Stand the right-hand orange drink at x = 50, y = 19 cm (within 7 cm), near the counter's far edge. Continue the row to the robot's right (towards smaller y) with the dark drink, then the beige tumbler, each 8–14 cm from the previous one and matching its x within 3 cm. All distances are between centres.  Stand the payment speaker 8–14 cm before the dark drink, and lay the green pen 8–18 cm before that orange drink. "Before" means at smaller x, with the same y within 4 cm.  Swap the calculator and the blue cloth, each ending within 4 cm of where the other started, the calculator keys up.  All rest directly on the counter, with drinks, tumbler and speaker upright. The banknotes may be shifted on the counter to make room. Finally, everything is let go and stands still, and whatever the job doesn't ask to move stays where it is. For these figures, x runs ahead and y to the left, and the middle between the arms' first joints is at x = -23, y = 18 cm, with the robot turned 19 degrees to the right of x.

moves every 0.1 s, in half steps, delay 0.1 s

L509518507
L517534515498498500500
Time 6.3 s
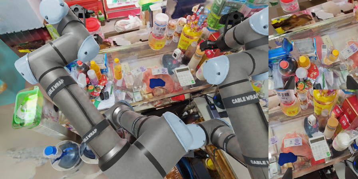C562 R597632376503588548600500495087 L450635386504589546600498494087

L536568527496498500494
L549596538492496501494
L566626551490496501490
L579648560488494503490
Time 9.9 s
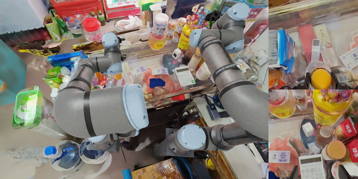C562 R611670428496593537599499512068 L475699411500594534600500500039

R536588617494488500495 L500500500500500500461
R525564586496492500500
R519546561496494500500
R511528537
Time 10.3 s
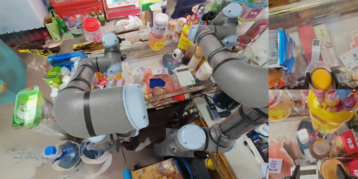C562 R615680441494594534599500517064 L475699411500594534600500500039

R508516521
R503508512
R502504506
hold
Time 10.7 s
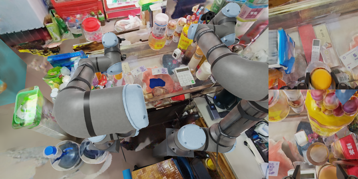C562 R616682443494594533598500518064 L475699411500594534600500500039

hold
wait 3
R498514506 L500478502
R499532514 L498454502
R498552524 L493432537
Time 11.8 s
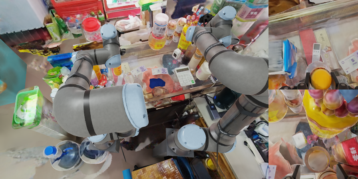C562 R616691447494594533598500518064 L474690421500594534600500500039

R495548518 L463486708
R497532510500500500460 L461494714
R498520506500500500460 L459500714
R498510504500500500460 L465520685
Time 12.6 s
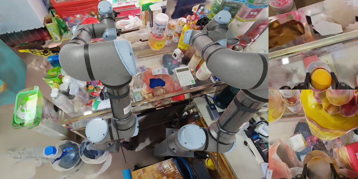C562 R616696450494594534598500518039 L466693462500594534600500500039

R500502498500500500461 L496544520
L497528510
L498518506
L498508502
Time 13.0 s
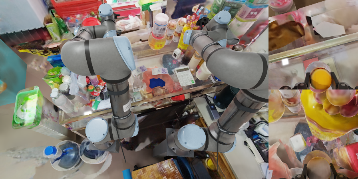C562 R616696450494594534598500518039 L466698464500594534600500500039

L498504502
hold
hold
hold
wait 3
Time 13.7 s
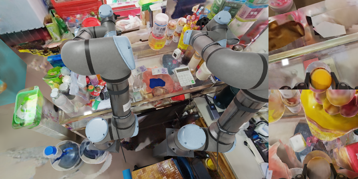C562 R616696450494594534598500518039 L465699464500594534600500500039

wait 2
R500478498 L500498500500500500524
R498456496 L500498500500500500524
R476426480 L500498500500500500524
R455398468 L500498500500500500524
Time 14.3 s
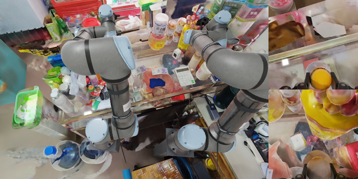C562 R615694449494594533598500518039 L465699464500594534600500500041

R411398445502498500490 L501478492500500500521
R376408426500496500490 L501458486
R338434437 L500438452496496500500
R312454455500494500490 L498426422494494500500
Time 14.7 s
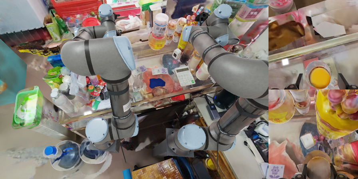C562 R604683443493594533598500519039 L466696463500594534600500500062

R298472486 L496452376488488499493
R290484511 L493484338484484497493
R286494532502496500490 L493516312480480496488
R285500546 L491538296478478496488
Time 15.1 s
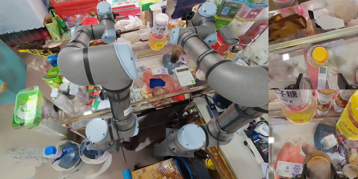C562 R579680442493594533598500520039 L465691448499596529600499505057

R286502560502496500490 L491556290476478496488
R287506568 L491568288474476496490
R289508571500496500490 L491580290474476496489
R289510575 L493590294476476496490
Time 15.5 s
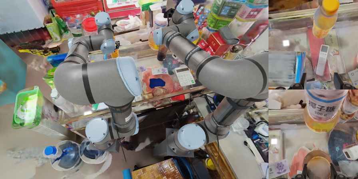C562 R554681449492594533598500522039 L464697423499598519599498515046

R289510575500496500490 L493600298476478496490
R290512577 L494606302476478496491
R290512577500496500490 L493616312478478498490
R290512577 L493622322478480498491
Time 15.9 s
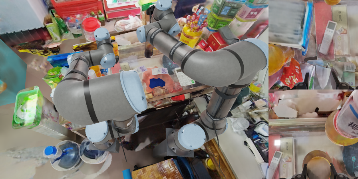C562 R528683458492594533597500523039 L463709399499600509597498524037

R294512577500496500490 L494622354482482497493
R296514577 L496618382484486497494
R327530564502496500490 L497596420490490499500
R358546554 L498576450494494498500
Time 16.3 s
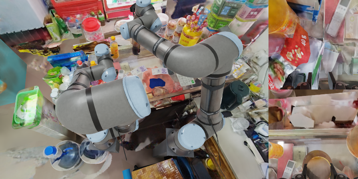C562 R504685468491594533597500525039 L462723383500600502595500531031

R405556536 L500550472
R442562521 L499530484
R469552513 L499516492
R485542507 L500510494
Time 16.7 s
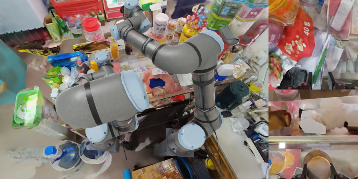C562 R493692472491594533597500526039 L462729379500600500595500532030

R494528502 L502506496
R498518500 L502504498
R500508500
hold
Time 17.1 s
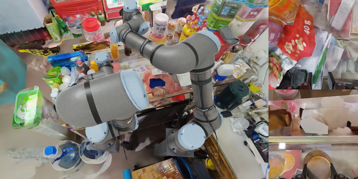C562 R492696472491594533597500526039 L462730379500600500595500532030

hold
hold
hold
R500498500500500500524 L504508496500522500500
R500498500500500500524 L507518491500544500500
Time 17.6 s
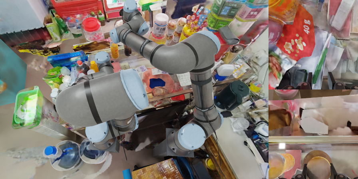C562 R492696472491594533597500526039 L462730379500600500595500532030

R500498500500500500524 L509532489500560500500
R500498500500500500524 L511544487500570500500
R502478494500500500523 L507556489500556500500
R503456486500500500508 L505564492500538500500
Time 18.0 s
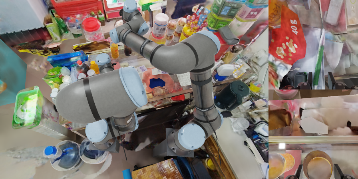C562 R492696472491594533597500526063 L463734378500600500600500508030

R530430469500506500500 L503558494500522500500
R555412457500512500500 L502550496500510500500
R606428447500526500500 L502538498
R648450440500538500500 L500528500
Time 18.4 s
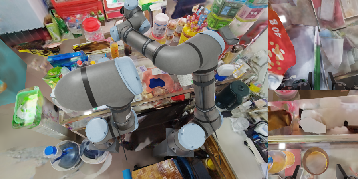C562 R496688468492594533597500523063 L464741377500600500600500499030

R681470437500548500506 L500520500
R701486435500554500506 L500514500
R710492437500558500509 L500510500500500502470
R716498436500560500509 L500506500500500502470
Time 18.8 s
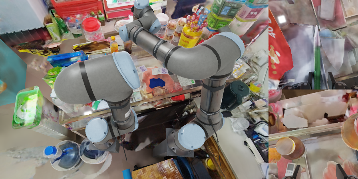C562 R518684461499594534600500503067 L464743377500600500600500499030

R717498434500560500507 L498502500500500502470
R717500434500560500506
R717500434500560500506 L498500500500500500483
R717500434500560500505 L498500500500500500490
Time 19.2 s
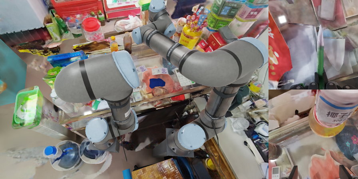C562 R544684453508594533598500478073 L464743377500600500600500499010

R717500434500560500506 L500500500500500500490
R717500432500560500505 L500500500500500500490
R717500432500560500506
R717500432500560500505
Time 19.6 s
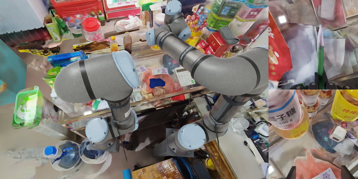C562 R570683446516594531589500454078 L464743377500600500600500498010

R717500432500558500506
R717502432500558500505
R713508434500556500505
R710516439500556500505
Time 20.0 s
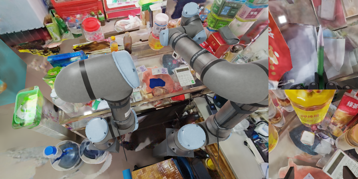C562 R596683438523594526575500434083 L464743377500600500600500498010

R683532451498548500500
R656548463498542500500
R612550477498528500500
R575550488500518500500
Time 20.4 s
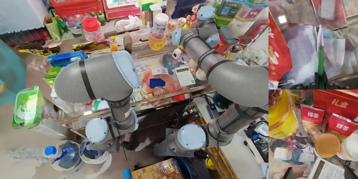C562 R617687433527594521561500421086 L464743377500600500600500499010

R546536494500510500500
R524526498
R514516499
R506510500
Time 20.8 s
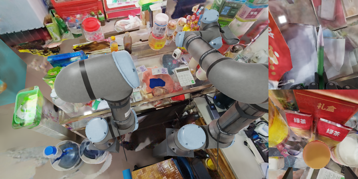C562 R622691432528594520558500418086 L464743377500600500600500499010

R504506500
R502504498
R502504498
hold
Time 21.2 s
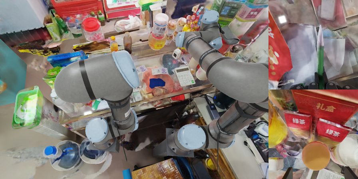C562 R622691432528594520558500418086 L464743377500600500600500499010

hold
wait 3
R505514508 L514490505
R511532515 L529480508
R518552521 L550458520500498500490
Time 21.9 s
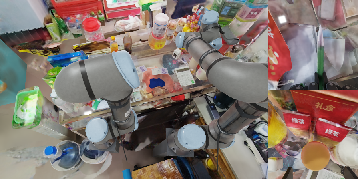C562 R623693432528594520557500418086 L465743377500600500600500499010

R522568526 L567440533500494500490
R524574524 L572438564500486500490
R522574520 L572440594500480500490
R517560515 L565464633500476500490
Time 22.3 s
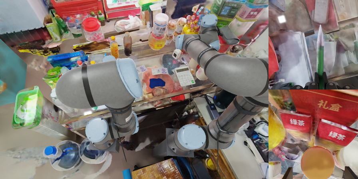C562 R626701435528594520557500418086 L472737382500600500600500502010

R513546511 L559486662500472500490
R509530507500500500460 L549506683500472500490
R504516504500500500460 L540518695500472500490
R502508502500500500460 L513526680500470500490
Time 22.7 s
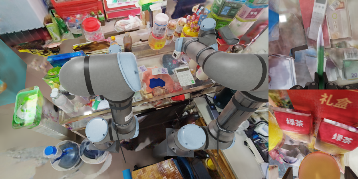C562 R627706436528594520557500418086 L479735402500600500599500514010

L489532657500470500490
R500500500500500500460 L479546612500478500490
R500500500500500500460 L478560574500484500490
R500500500500500500460 L483556543500492500490
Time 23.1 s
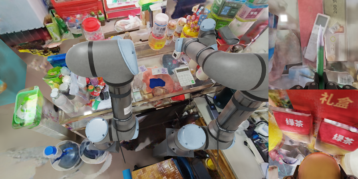C562 R627706436528594520557500418062 L478739419500600500597500524010

R500500500500500500460 L490548523
L495536512
L497528506
L498518504
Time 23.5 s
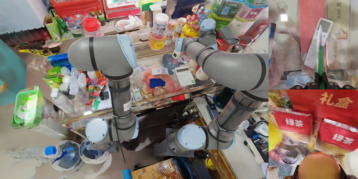C562 R627706436528594520557500418062 L477745422500600500597500526010

L498512502
L498506502
hold
hold
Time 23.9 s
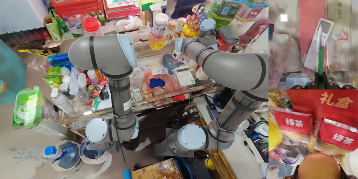C562 R627706436528594520557500418062 L477746422500600500597500526010

hold
hold
R500478500 L500500500500500500520
R500456500 L500500500500500500520
R496418500 L500500500500500500520
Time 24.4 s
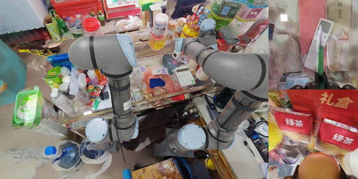C562 R627706436528594519557499418062 L477746422500600500597500526010

R492384503 L500500500500500500520
R450388506500484500490 L500480500500500500512
R410400507500468500490 L500460500
R360432509500450500490 L500420498
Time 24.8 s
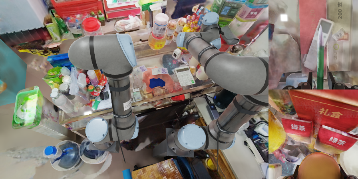C562 R625694436528594520560499420062 L477746422500600499597500526030

R324460510502438502490 L500384498
R302482512502430502490 L492356479500486500505
R288498513502428502490 L485336461500474500505
R283504520502424500490 L472336426500456500511
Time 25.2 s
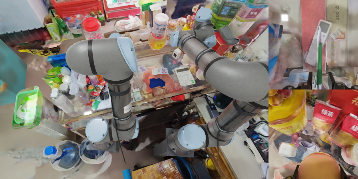C562 R604690438521594526578500438062 L476732421500600499596500528030

R281506526500424500490 L459342397500446500511
R283508540500422500490 L449356370500444500511
R286508552500420500490 L444368352500446500510
R289512569500420500490 L441376340500452500509
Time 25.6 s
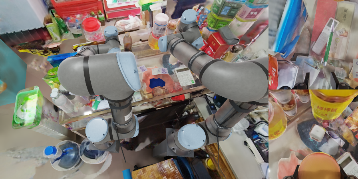C562 R578691441512594531594500466062 L471713409500600500588500548041

R292510585502420500490 L440382336500456500508
R302510601502420500490 L441390338500462500507
R307510614502422502490 L443396342500466500506
R314510626502422502490 L451412362500472500500
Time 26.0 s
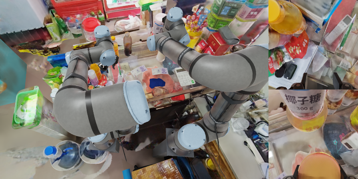C562 R554693452501594533600499498062 L463698390500600500578500563049

R320510633502422502490 L458426379500478500500
R326512635502426500490 L471446412500484500500
R332514634500428500490 L479464438500488500500
R359530614500440500490 L489478461500494500500
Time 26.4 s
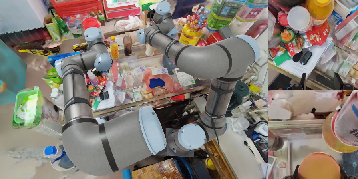C562 R532694468490594532595500530062 L458690376500600500572500570051

R385546592500448500490 L494488476
R423556561500466500490 L497494488
R451562536500478500490 L499498492
R472552520500488500490 L500500496
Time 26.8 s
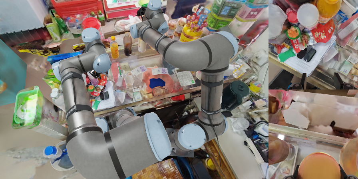C562 R520700478484594529588500548062 L457688374500600500571500571051

R485542511502494502490
R491528507
R494516502
R496510500
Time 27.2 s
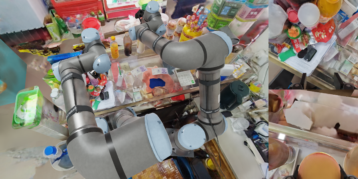C562 R518705480483594529587500550062 L457688373500600500571500571051

R498504500
hold
hold
hold
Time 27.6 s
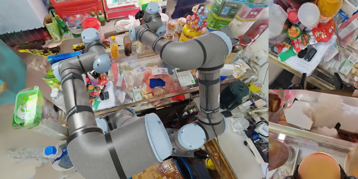C562 R518706480483594530587500550062 L457688373500600500571500571051

hold
R498498500500500500518
R498498500500500500518
R498498500500500500518
R498498500500500500518
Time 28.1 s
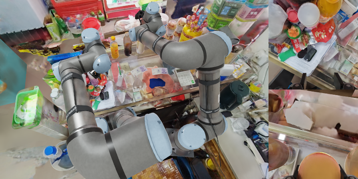C562 R518706480483594530587500550062 L457689374500600500571500571051

R500498500500500500517
hold
hold
hold
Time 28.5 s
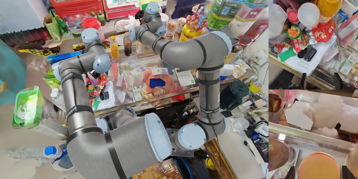C562 R518706480483594530587500550079 L457688374500600500571500571051

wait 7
R503478494
R507458487
R534436469500512500500
R558420453498524500500
R605436435498554498500
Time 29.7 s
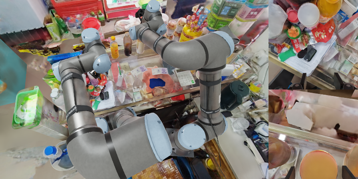C562 R520700477483594530588500548079 L457688374500600500571500571051

R644456422498578498500
R674484418500600498500
R692504416500612500500
R700522423500618500500
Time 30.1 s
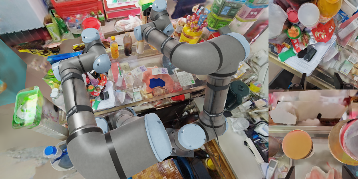C562 R537695469495594533599500517079 L457688374500600500571500571051

R705536431500620500500
R710554443500620500500
R711568453500618500500
R706584463500616500500
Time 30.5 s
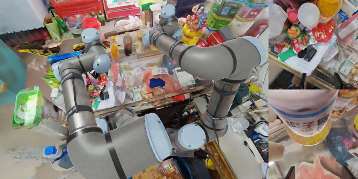C562 R562699461511594532594500467079 L457688374500600500571500571051

R700596472500612498500
R669602482500594498500
R640604491500576498500
R598588496500550498500
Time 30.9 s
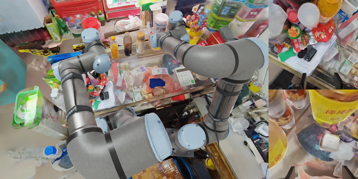C562 R585710458524594524571500430079 L457688374500600500571500571051

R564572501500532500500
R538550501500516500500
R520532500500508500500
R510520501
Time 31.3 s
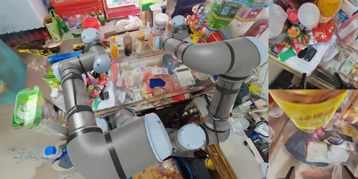C562 R592717458527594521562501421079 L457688374500600500571500571051

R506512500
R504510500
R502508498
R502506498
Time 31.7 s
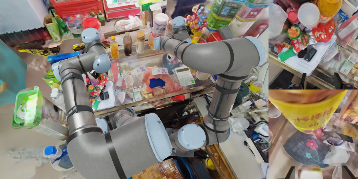C562 R593718458527594521561501421079 L457688374500600500571500571051

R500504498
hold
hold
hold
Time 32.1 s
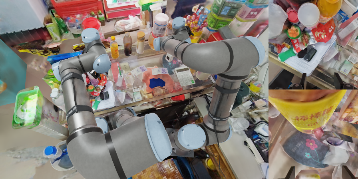C562 R593719458527594521561500421079 L457688374500600500571500571051

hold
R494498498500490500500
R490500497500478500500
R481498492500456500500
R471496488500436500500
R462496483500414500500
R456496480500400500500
